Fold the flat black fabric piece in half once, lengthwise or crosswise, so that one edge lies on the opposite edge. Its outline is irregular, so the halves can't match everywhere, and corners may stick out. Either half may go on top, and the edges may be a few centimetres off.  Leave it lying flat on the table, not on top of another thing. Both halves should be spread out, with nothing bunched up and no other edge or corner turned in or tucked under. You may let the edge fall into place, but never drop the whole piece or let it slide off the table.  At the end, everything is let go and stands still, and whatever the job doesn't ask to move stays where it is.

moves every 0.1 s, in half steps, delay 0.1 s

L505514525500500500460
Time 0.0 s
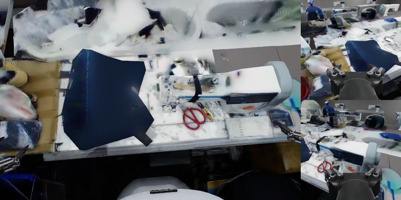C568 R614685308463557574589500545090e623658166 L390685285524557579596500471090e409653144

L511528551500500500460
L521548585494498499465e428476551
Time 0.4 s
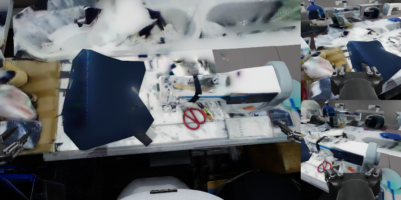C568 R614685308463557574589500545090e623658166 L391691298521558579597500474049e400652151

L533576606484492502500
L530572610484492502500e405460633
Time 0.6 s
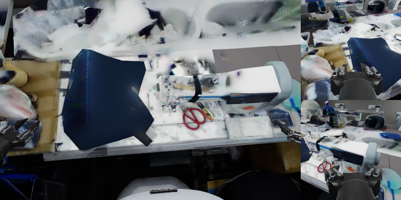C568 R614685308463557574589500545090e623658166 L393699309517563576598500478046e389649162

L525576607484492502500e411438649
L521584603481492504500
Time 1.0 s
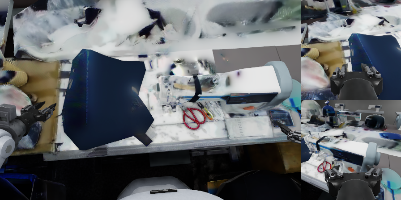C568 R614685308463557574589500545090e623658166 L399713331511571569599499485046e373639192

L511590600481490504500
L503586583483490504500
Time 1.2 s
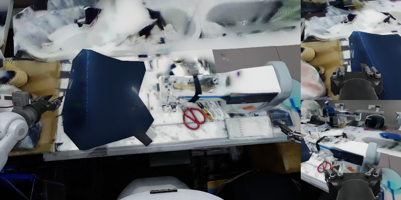C568 R614685308463557574589500545090e623658166 L401721341509575565599498489046e370633211

L497582566485490504500
L495566546489494505500
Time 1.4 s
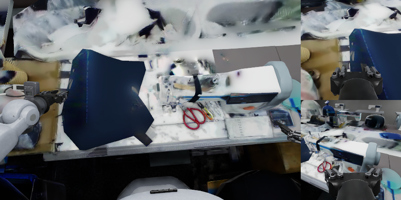C568 R614685308463557574589500545090e623658166 L402729350506579561600499492046e371629227

L494554534494496503500
L492538519
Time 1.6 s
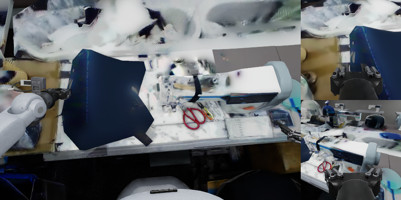C568 R614685308463557574589500545090e623658166 L402735354504580559600500494046e373629236

L495528512
L497514506
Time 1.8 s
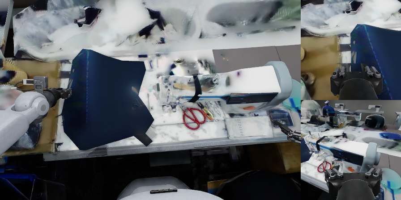C568 R614685308463557574589500545090e623658166 L401738356503581559600500495046e374629240

L500506502
hold
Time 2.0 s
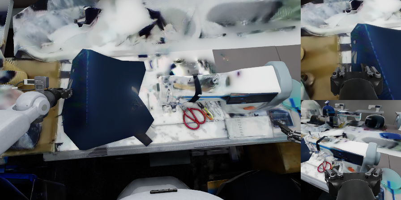C568 R614685308463557574589500545090e623658166 L401739356503581559600500495046e374629241

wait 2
L500506498
L498508498
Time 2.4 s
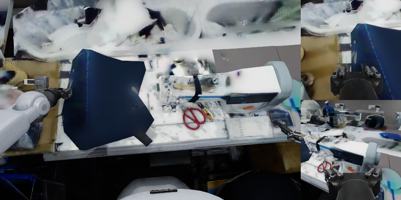C568 R614685308463557574589500545090e623658166 L401740356503581559600500495046e374629241

L496510498
L496510500
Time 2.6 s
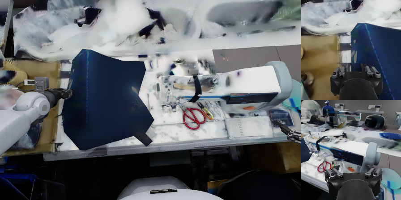C568 R614685308463557574589500545090e623658166 L401740356503581558600500495046e374629241

L498510500
L500510500
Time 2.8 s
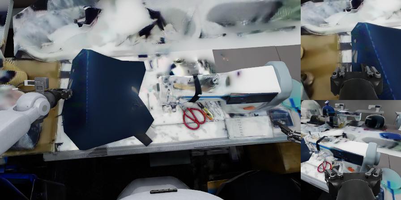C568 R614685308463557574589500545090e623658166 L401741356503581558600500495046e374630241

L500510500
L500510500
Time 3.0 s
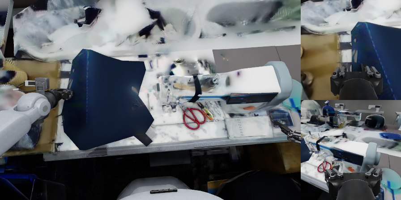C568 R614685308463557574589500545090e623658166 L401742356503581559600500495046e375630242

L498510500
L498510500
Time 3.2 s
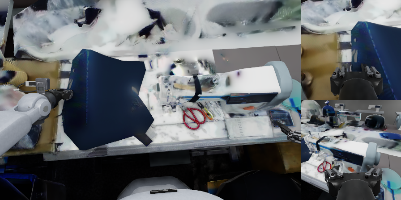C568 R614685308463557574589500545090e623658166 L401743356503581559600500495046e375630242

L500500500
L500500500
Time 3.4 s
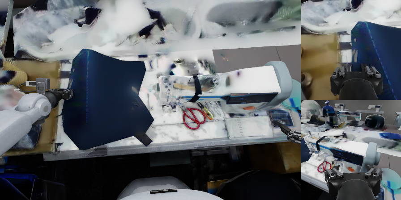C568 R614685308463557574589500545090e623658166 L401743357503581559600500495046e375630242

hold
hold
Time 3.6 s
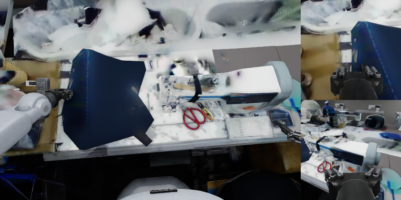C568 R614685308463557574589500545090e623658166 L401743357503581559600500495046e375630243

hold
hold
L500500500500500500460
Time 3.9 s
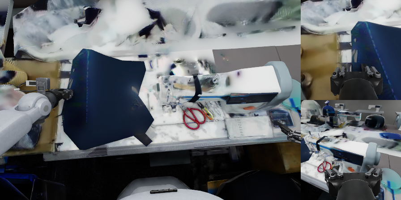C568 R614685308463557574589500545090e623658166 L401743357503581559600500495046e375630243

L500500500500500500460
L498502498500500500466
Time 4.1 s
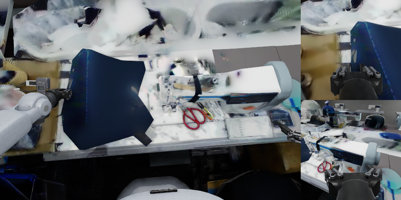C568 R614685308463557574589500545090e623658166 L401743357503581559600500495025e375630243

L500502498500500500485
L502502498500500500492
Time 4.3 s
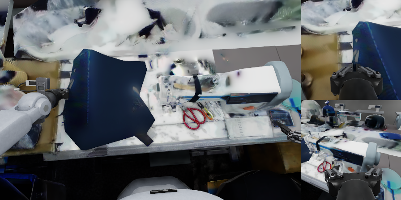C568 R614685308463557574589500545090e623658166 L401743357503581559600500495009e375630243

L502500498500500500492
L500500500500500500492
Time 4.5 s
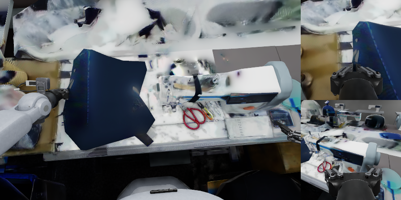C568 R614685308463557574589500545090e623658166 L401743357503581559600500495009e375630243

L502486500
L500470500500498502492
L502442502502496504492
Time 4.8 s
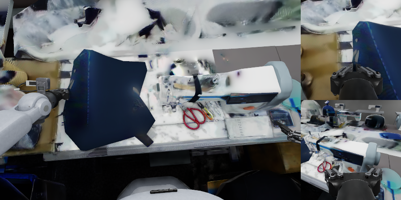C568 R614685308463557574589500545090e623658166 L401742356502581558600501495009e375630242

L503418506501494506492
L507402509503494506492
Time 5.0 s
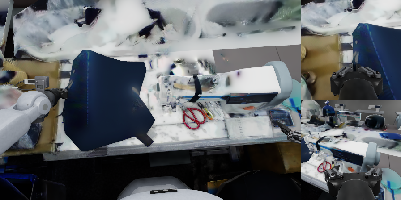C568 R614685308463557574589500545090e623658166 L400737355499582557600503497009e374629240

L509392511503492508492
L509392509501490510492
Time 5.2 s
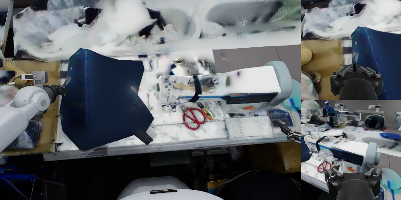C568 R614685308463557574589500545090e623658166 L401728355495582557600506500009e374627238

L513390511499490512492
L511392509494490515492e515448526
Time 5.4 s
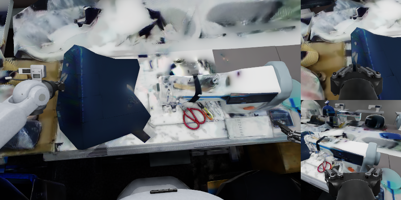C568 R614685308463557574589500545090e623658166 L401719355489583555599510505009e374624237

L513392511490492517492e524432541
L515408512490494517492
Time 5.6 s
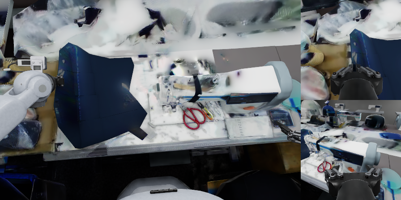C568 R614685308463557574589500545090e623658166 L402709355483584552599515508009e375620240

L517426514492494517492
L509458509495498510492
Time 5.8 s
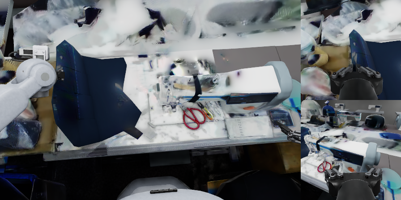C568 R614685308463557574589500545090e623658166 L404701356477585548597521510009e378614245

L503478510e511474509
L493492505e504484500
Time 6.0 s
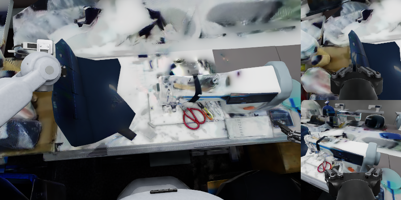C568 R614685308463557574589500545090e623658166 L405698356475585546597524509009e380611247

L496492504
L500494504
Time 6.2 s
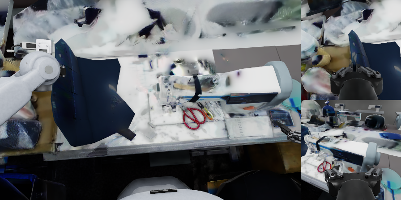C568 R614685308463557574589500545090e623658166 L405698356475585546597524509009e380610247

L500494504
L498496504
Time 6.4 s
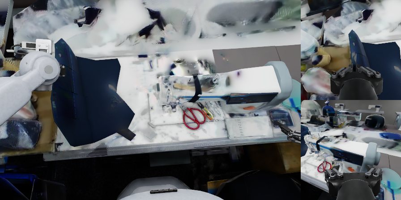C568 R614685308463557574589500545090e623658166 L405698356475585546597524509009e380610247

L498496502
hold
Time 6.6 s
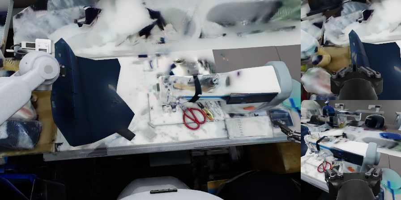C568 R614685308463557574589500545090e623658166 L404697357475585546597524509009e380610247

hold
hold
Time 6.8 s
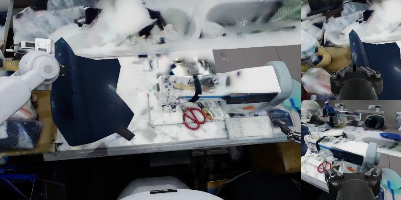C568 R614685308463557574589500545090e623658166 L404697357475585546597524509009e380609247

hold
L522492504497498506492
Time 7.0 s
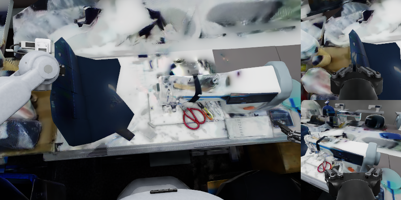C568 R614685308463557574589500545090e623658166 L404697357475585547597524509009e381609247

L541482508495496510492
L575486514495498510492
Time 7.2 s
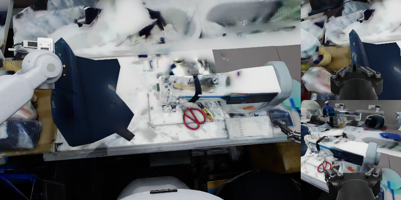C568 R614685308463557574589500545090e623658166 L407696357472585545596526511009e382608250

L589496516497498510492e572446578
L603510515497498506492e578454581
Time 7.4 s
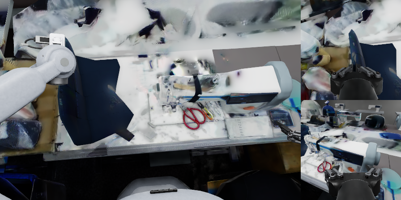C568 R614685308463557574589500545090e623658166 L415695358469585543595529512009e388603257

L599516515
L593526516500498500492
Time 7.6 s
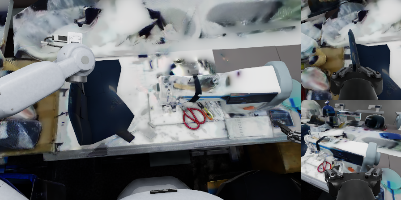C568 R614685308463557574589500545090e623658166 L425696360467584543594531512009e396599265

L595536514500498498492
L589548512500496496492
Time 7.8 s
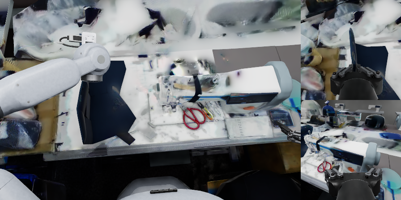C568 R614685308463557574589500545090e623658166 L435698361467584543594531513009e402599272

L587556511503496494492
L581568511505496494492e536558554
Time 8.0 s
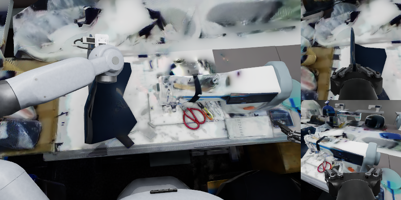C568 R614685308463557574589500545090e623658166 L444703363468584543595529515009e408601278

L578574508505496492492e529570549
L574584504505498488492
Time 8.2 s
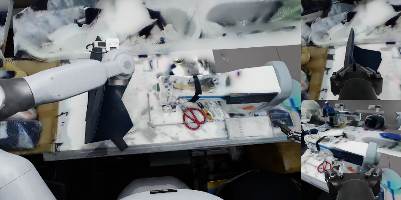C568 R614685308463557574589500545090e623658166 L452709364469584545595526517009e412606283

L568584507507498489492
L556580504507498493492
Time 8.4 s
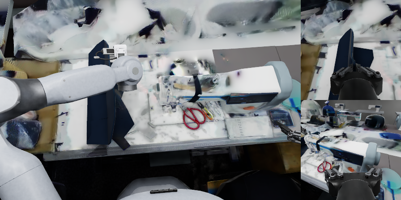C568 R614685308463557574589500545090e623658166 L459717365471584547596522519009e414612287

L546574503505500494492e519568526
L532558501504500496492e508562517
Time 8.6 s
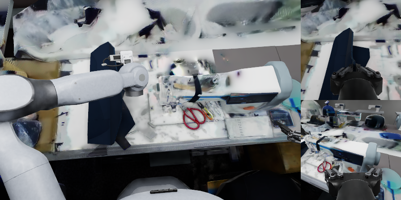C568 R614685308463557574589500545090e623658166 L464724366473583549596519520009e417617290

L522550500504498496492
L518536500
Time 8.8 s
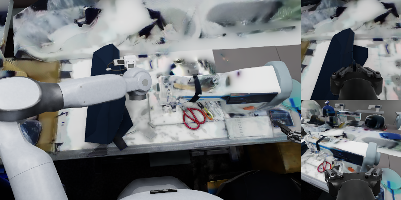C568 R614685308463557574589500545090e623658166 L467729367474582551596518520009e418623292

L514530500500500498492
L506516501
